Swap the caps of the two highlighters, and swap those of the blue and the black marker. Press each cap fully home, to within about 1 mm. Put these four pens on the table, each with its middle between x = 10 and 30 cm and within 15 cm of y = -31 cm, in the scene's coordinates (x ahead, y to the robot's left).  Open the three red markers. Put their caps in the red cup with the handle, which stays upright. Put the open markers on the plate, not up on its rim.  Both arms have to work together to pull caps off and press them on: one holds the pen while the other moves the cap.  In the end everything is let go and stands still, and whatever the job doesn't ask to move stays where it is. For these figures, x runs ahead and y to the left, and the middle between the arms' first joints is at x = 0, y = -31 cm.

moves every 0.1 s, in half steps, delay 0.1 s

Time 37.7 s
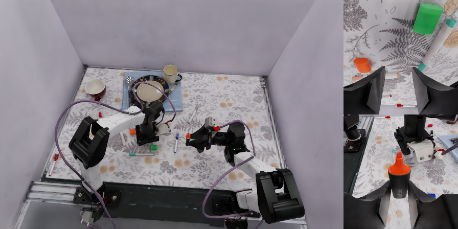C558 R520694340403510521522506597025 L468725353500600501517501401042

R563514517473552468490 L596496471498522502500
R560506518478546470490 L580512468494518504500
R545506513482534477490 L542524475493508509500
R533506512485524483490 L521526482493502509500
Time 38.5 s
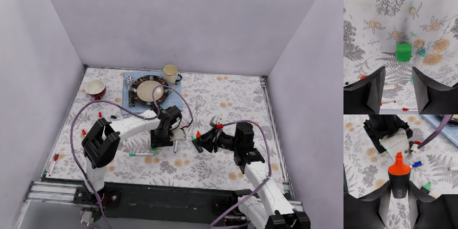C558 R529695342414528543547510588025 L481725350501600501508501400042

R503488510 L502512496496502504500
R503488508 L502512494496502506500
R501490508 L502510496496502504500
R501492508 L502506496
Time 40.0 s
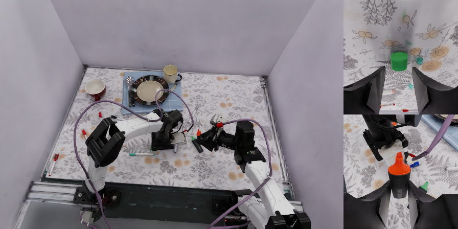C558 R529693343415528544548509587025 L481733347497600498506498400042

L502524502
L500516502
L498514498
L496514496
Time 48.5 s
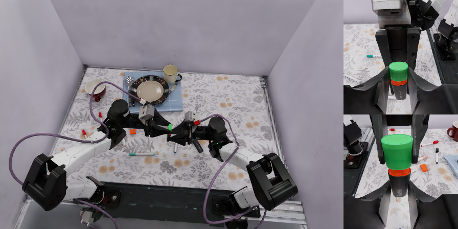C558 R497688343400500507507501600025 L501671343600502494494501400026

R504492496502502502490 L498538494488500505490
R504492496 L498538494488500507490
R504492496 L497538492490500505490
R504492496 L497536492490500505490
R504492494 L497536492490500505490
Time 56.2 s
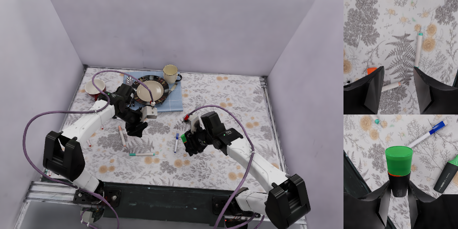C558 R520710336446581523566524571025 L465709357548588496512489401046

R573600434448512400490 L429564572513498585500
R568590439455508409490 L443552569511498571500
R562580443460506417490 L453542562511498559500
R558572449467504434490 L468520551511498541500
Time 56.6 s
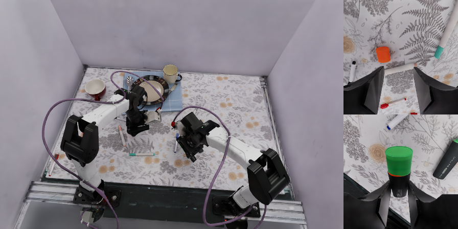C558 R522723334479597509573509568025 L455722364511599493513492401046

R553568454472504446490 L481506542512498527500
R554558452477504460490 L494492533513498513500
R550548452479506467490 L504486526512498505500
R547536454482504473490 L508484523512498501500
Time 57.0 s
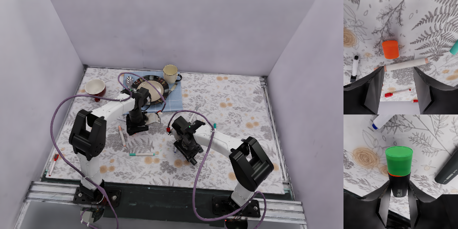C558 R523730334492600506574502568025 L451724367499600494514495401046

R548534450480504473490 L512484523510498499500
R548530448478504474490 L514484523510498497500
R550528446478504474490 L514484521510498497500
R550524446478504476490 L511488517508500497500
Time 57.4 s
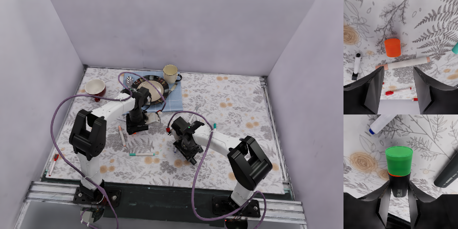C558 R523731334492599506574502567025 L452723368499600497514497401046

R550524446478504476490 L509494511
R550524446478504476490 L505496508
R548522446478504476490 L502498506
R544518450478502476490
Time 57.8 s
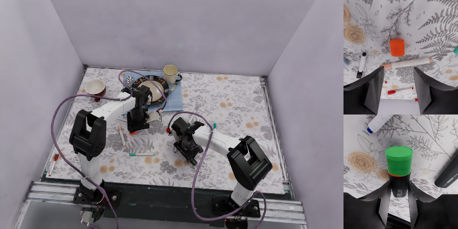C558 R524733333494600505575501567025 L453722369499600498514498401046

R537510459482502479490
R529504466485502485490
R526502472487502489490
R517500481491500493490
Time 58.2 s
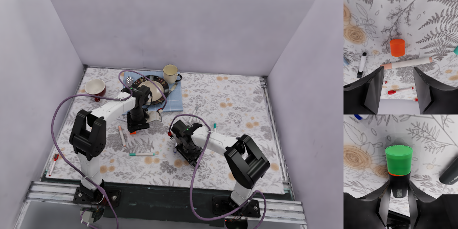C558 R527735329501600499575500566025 L453722369499600498514498401046

R509498491
R502496498
R498496502
R496496504
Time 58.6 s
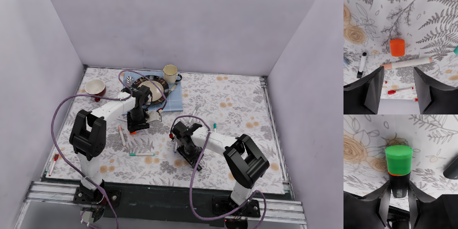C558 R529735327504600496575500566025 L453722369499600498514498401046

R496498506
R496498506
R496498506
R496498506
R496498506
R496498504
R496498504
R496496504502500502518 L500512502
R496496504502500502518 L502524502502500500500
R496494504502500502517 L500530500
R496494504 L498532494498500502500
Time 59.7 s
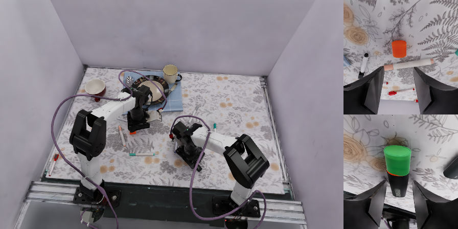C558 R529735327504600496575500566042 L453724370500600500514500401046

R502468498500500500500 L498522494
R507444491496500498500 L498514496
R505406516500508500500 L498512496
R505380540504516504500 L498510494
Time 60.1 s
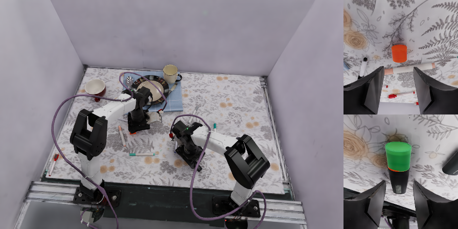C558 R529730328504600496575500566042 L453725370500600500514500401046

R515420585506528504500 L495510492
R535474616502536502500 L495510492
R544528605496536498505 L495508492
R539560587492528495505 L498506496
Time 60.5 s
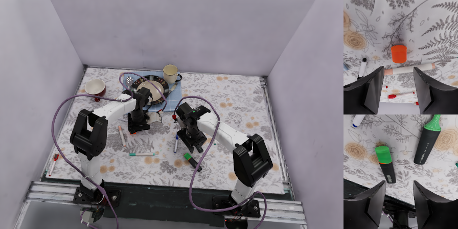C558 R532722346500600501587500550045 L453726369499600499514499401046

R522554546492516497500
R506536532498506500500
R498518522
R495510516
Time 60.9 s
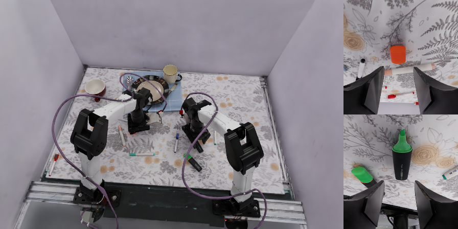C558 R534727350502600497589500546046 L453727369498600499514499401046

R497508512
R497508510
R499506508
R499506508
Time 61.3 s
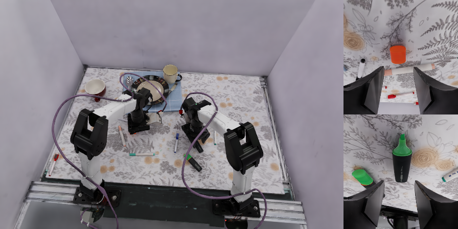C558 R534728350502600498589500547046 L453727369498600499514499401046

R498502506
hold
hold
hold
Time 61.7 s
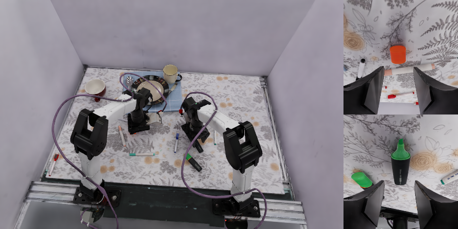C558 R534728351501600498589500546046 L453727369498600499514499401046

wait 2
R504522498 L500526502500496498500
R506544498500502500500 L502554504500492498500
R506552496 L502560504500492500500
R507554489 L503552508500494498500
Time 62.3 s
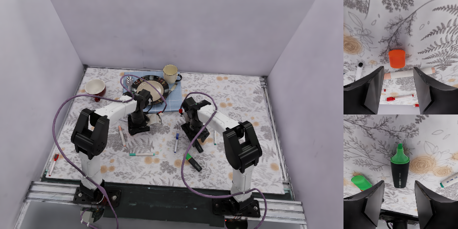C558 R534731352501600499589500546046 L452733368497600497516497401046

R505536492 L505526512504496498500
R504520494 L505506514506496496500
R503512492 L505506514506498496500
R505510490 L505506514506498496500
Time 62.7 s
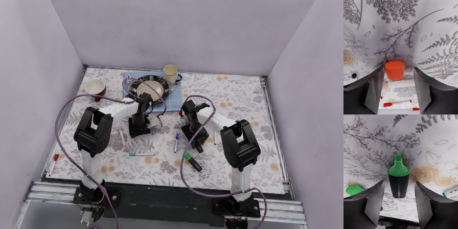C558 R534734353500600500589500546046 L452735368497600496518497402046

R507510487 L505506514506500496500
R507510485 L505506514506500496500
R507508487 L505506512506500496500
R505506490 L505506512504500496500
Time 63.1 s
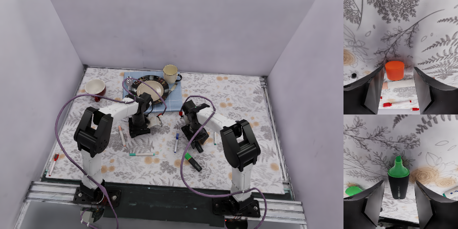C558 R534735352501600500589500546046 L452735368497600496518497402046

R505506490 L505506512
R505506490 L505506512
R505506490 L507506512
R505506490 L507506512
R505506490 L507506512504502496500
R505506490 L507506512
R505506490 L507506512
R505506490 L505506512
R505506490 L505506512
R505506490496502498460 L507506512504500496460
R505506490496502498460 L507506512504500496460
R503506488496502498466 L504504504502502496466
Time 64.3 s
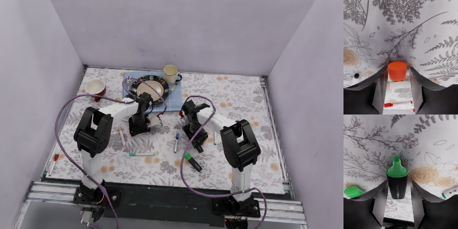C558 R535735352501600500589499546025 L453735370498600499518499402026

R501506488496502500475 L504504500500502498475
R501506488496502500475 L504504500500502498475
R501506488496502500475 L504504500500500498475
R501482488 L502504500
R501456488 L500504500
R479428494512486523490 L502478500
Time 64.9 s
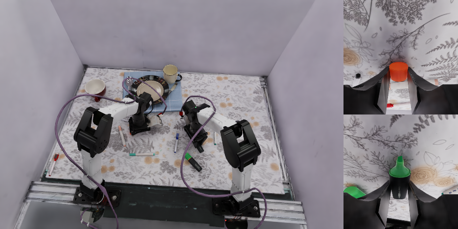C558 R535734352501600499589499546025 L453735370498600499518499402026

R458400501528470548490 L502454500
R436384507545460569490 L524416496510490469490
R425384514554456578490 L546378493520480442490
R415400515556454578490 L565352483528474420490
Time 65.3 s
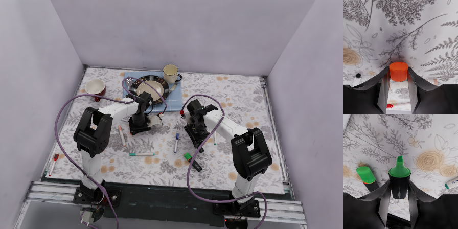C558 R530722349475596512580514559025 L456728369510599504521501402026

R411416511554454578490 L570346475531472409490
R406418509556454578490 L576364466525478406490
R404408509558454580490 L583380460521486404490
R403396513562452581490 L589380457517496402490
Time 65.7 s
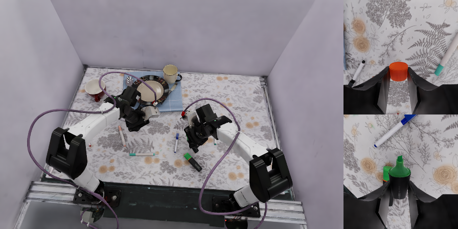C558 R522717345447582520564524573025 L464711364544588519533505406026

R403390513567450583490 L593372455516502398490
R404388509569450583490 L595358457518512398490
R408384505571450583490 L595354453518520398490
R410378505572452581490 L595350451519530402490
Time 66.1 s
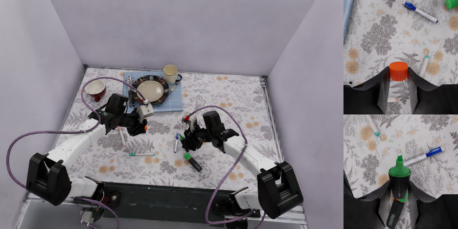C558 R512711344419554523541524588025 L475698356577559525533497405026

R416372502572454581490 L594346447519538404490
R425382496564460573490 L594352443522546414490
R433400487555462564490 L595360437524552422490
R447424486542468551490 L591386437521552438490
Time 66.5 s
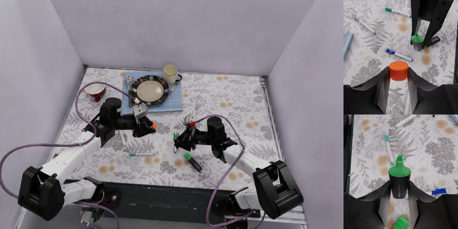C558 R503704344403519518520513597025 L490682348598519511513493401026

R455434485535472541490 L584412441518548452490
R465440485529478532490 L563444461512532471490
R471446486526482524490 L548464472509520481490
R479452488521486516490 L527470482507510487490
